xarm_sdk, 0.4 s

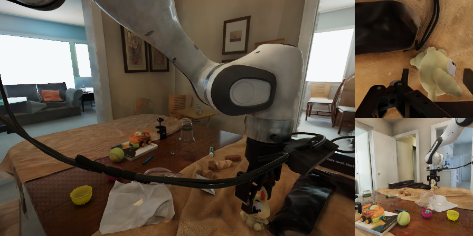R 583 -326 85, 0 1 -100, -99 11 0, 77. Camera 213 -468 385, 63 73 -25, 76 -65 0
arm.set_servo_cartesian([582.7, -326.2, 85.4, -179.8, 0.5, -96.1])
arm.set_gripper_position(735)

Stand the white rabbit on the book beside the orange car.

arm.set_servo_cartesian([579.7, -325.0, 89.7, -179.7, 0.5, -96.0])
arm.set_gripper_position(734)
